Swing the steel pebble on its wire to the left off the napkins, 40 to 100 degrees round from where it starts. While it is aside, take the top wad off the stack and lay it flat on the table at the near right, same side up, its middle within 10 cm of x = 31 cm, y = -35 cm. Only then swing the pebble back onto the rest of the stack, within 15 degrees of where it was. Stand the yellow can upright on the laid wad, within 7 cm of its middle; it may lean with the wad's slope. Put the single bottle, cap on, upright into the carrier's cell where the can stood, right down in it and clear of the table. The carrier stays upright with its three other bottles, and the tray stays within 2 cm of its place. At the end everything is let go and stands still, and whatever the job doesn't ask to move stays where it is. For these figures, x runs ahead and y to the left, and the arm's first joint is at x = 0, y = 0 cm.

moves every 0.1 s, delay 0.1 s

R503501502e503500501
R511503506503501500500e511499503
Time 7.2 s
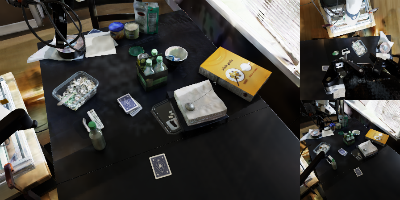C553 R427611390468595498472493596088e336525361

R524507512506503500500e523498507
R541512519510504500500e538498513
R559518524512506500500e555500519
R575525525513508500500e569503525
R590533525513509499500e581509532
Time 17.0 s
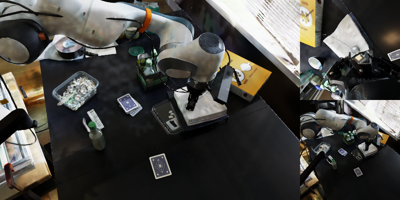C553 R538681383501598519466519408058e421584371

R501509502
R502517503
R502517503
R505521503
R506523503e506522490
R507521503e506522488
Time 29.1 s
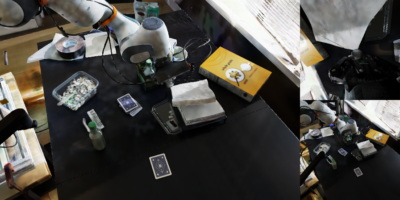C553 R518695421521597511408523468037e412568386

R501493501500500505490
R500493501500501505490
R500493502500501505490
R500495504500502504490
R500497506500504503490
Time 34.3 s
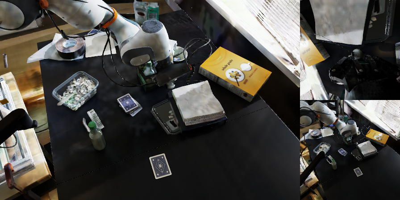C553 R520696420524596512409526468037e412569384

R498500505
R498500504
R498500504
R498500504
R498500503
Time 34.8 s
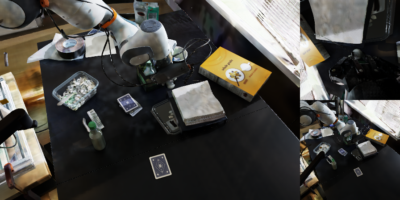C553 R520697421525596511409527469037e412569386

R498500503
R498500502
R498500502
R498499502
R499499501
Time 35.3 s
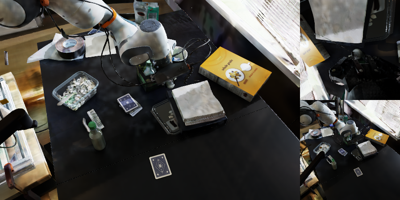C553 R519697421525596511409527470037e412569386

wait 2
R500504501501499497490
R501508501501499494490
R501513501501499492490
R501517500501499491490
R503518499500500490490
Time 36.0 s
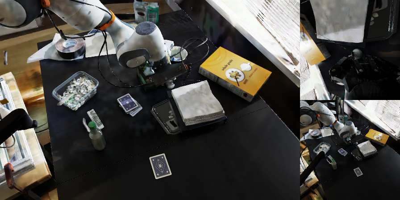C553 R520698422530594513410533470037e412569387

R504517498500500491490
R503512498500500493490
R503510498500500494490
R504509498500500495490
R504509498500500495490
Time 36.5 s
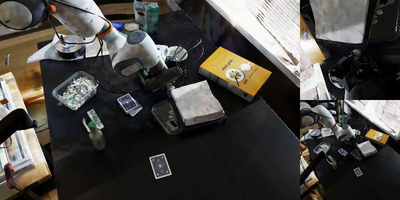C553 R520703422540591513415542470037e413573389

R504510498500500495490
R504511498500501494490
R504511498500501495490
R503509498500501497490
R502507499
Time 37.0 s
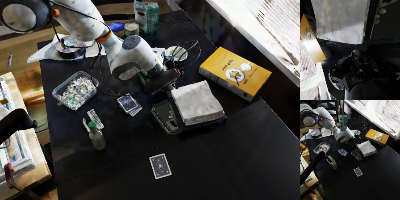C553 R521706422546588514418548469037e414575390

R502504499
R502503499
R502503499
R502503499
R502503499
R502503499
R502503499
R502502499
R502501499
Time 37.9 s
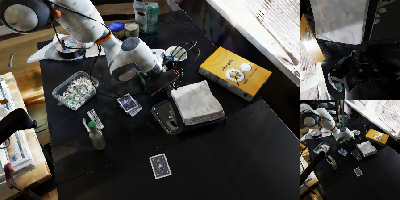C553 R521707422546588513418548469037e414576391

R503500499
R503500499
R503499499
R503499499
R502499499
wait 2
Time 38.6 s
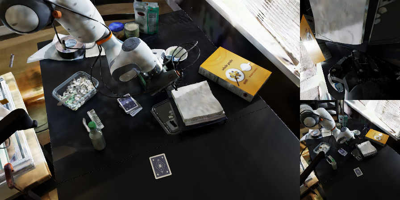C553 R522707422547587513418549470037e415577391

hold
hold
R499500499500500500514
R499500499500500500513
R499500499500500500513
R499501500499499500507
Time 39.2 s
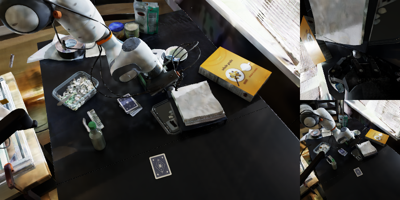C553 R522707421547587513417549471046e415577391

R498501503
R498501504
R498501504
R498501503
R498501502
hold
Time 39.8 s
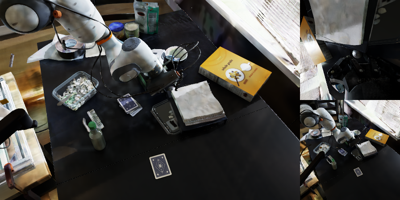C553 R522707422547587513418549471050e415577391

hold
hold
hold
R494490497
R489480496
